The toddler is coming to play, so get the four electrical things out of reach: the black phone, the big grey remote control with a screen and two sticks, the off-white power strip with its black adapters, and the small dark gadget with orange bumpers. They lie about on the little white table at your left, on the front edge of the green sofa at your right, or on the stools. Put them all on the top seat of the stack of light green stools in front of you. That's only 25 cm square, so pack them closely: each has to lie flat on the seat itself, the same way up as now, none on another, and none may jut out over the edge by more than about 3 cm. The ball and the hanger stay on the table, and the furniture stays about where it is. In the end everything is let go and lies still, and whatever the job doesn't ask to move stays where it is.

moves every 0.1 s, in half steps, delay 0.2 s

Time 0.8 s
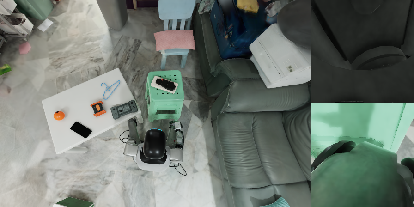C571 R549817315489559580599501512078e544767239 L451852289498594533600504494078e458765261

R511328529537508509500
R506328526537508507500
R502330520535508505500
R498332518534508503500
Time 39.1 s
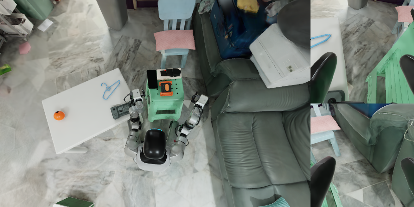C571 R588723344545528585588500453078e556738284 L466736356478541588596496526077e466745292

L392574440494490503500e406546418
L408564440494492501492e416534417
L419550447496494496492
L448534463497496494485
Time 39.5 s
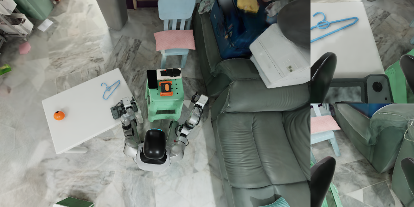C571 R588723344545528585588500453078e556738284 L445752346470545584594501533076e453755280

L453524470498494496489
L474512484500496498494
L483506491
L490502497
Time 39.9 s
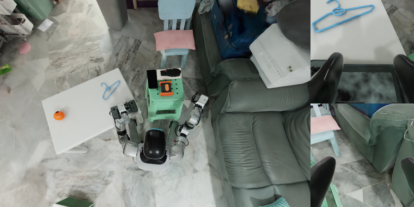C571 R588723344545528585588500453078e556738284 L437758339469548582594500535061e445758270

L489504495
L489504495
L489504495
L492504497
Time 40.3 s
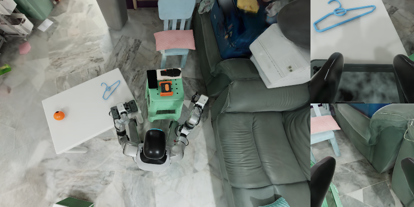C571 R588723344545528585588500453078e556738284 L436758339469547582594500535060e444758269

L496504498
L498502498
hold
hold
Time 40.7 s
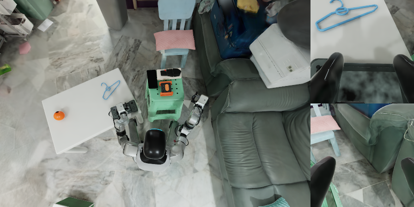C571 R588723344545528585588500453078e556738284 L435758339468548582593500536060e444758269

hold
hold
L494520523488500495500
L488538545475500490500
L485552560469500489500
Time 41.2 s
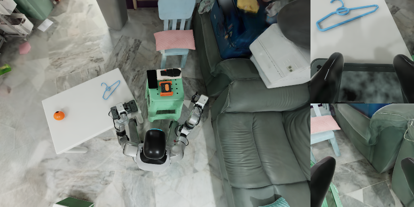C571 R588723344545528585588500453078e556738284 L435758339468548582593500537060e444757270

L485562556465500489500
L486562545473500492500
L487562535481498494500
L492554519492498497500
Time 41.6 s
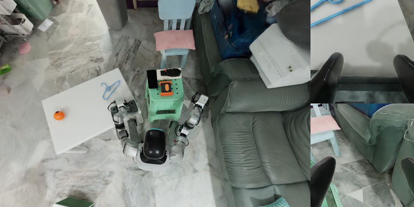C571 R588723344545528585588500453078e556738284 L432766348472563572593500536060e443752278

L499542512
L507520489502496502500
L515510468500492500500
L524506454498492498500
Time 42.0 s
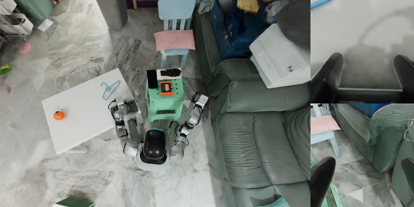C571 R588723344545528585588500453078e556738284 L431775351473568568593500537060e442750280

L529508449496494496500
L529510447496496498500
L527508447496494498500
L526510453
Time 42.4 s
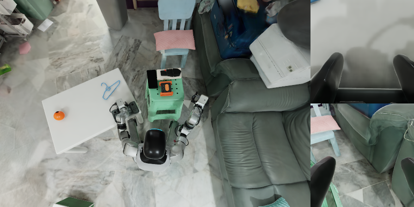C571 R588723344545528585588500453078e556738284 L433774345466566567589500545060e446755275

L523510464496498498500
L516510478
L513510489
L511512493496504498500
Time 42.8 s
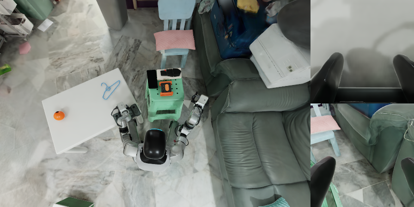C571 R588723344545528585588500453078e556738284 L435774338463566566587500549060e449759272

L512512495496504498500
L512512495496504498500
L512512495496504498500
L510510495496504498500
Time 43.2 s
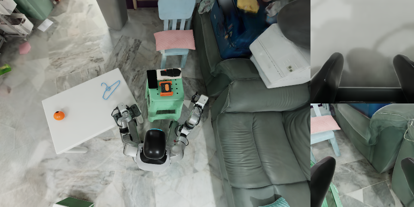C571 R588723344545528585588500453078e556738284 L435774337463566566587500549060e449760271

L510510495496504498500
L510510495496504498500
L508510497496504498500
L508510497496504498500
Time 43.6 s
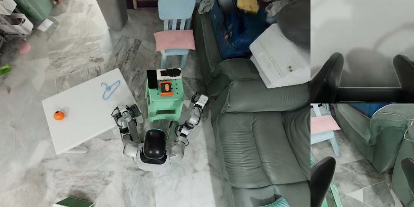C571 R588723344545528585588500453078e556738284 L435774337463566566587500549060e450760271

L510492495500504502500
L509474493504504504500
L513428493519506514500
L514388497534508525500
L524378496542514542500
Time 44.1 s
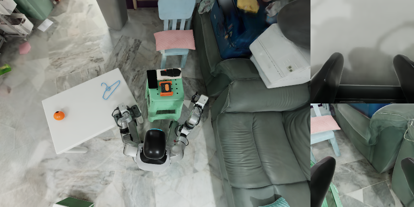C571 R588723344545528585588500453078e556738284 L437772336463565566588502547060e450760271

L531394491543520556500
L538424478538522567500e445496445
L544440472538526567500
L553458463536530565500
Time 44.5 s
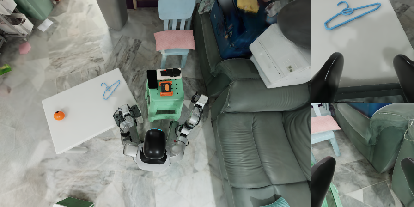C571 R588723344545528585588500453078e556738284 L440757334457540581590517540060e447760267

L552464455534532563500
L551470445532536563500
L548472435532538563500
L547480425526540564500
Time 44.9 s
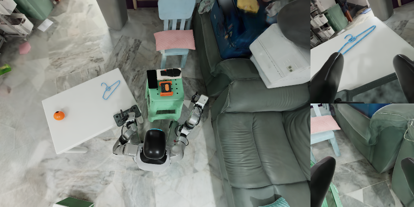C571 R588723344545528585588500453078e556738284 L447753326462511592582549528060e435755254

L545486418522540562500
L531508425512540563500
L520528434504538564500
L504556453498534568500
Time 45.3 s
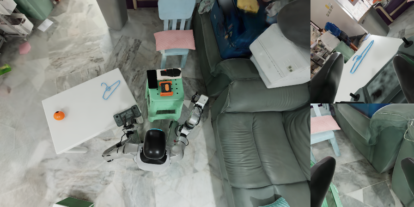C571 R588723344545528585588500453078e556738284 L452754312484491598561578517060e425742246

L493572465494532569500
L482578478494526563500
L478574484491524557500e500498500
L481558492494518541506
